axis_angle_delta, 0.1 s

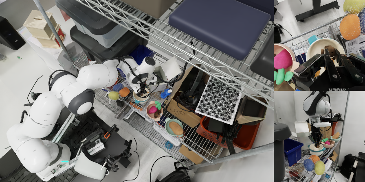R 654 -69 91, -21 10 -97, 29 96 4, 20. Camera 238 -465 1251, 32 31 -89, 67 -74 -2

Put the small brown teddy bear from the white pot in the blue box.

position: -0.5 1.7 6.7; rotation: 0.19 -0.25 0.95 17.7; gripper: 0.0
